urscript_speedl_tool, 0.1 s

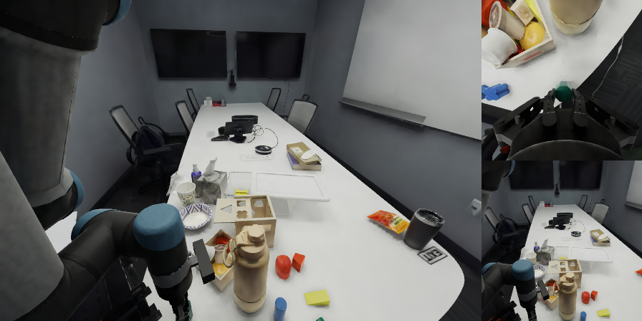R -145 523 229, -1 100 1, 44 1 -90, 35. Camera 592, 0 45 89, 100 0 0

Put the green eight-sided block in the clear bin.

speedl(in_tool([0.075, -0.092, -0.206, -0.04, -0.01, 0.11]), a=5)
rq_move(254)
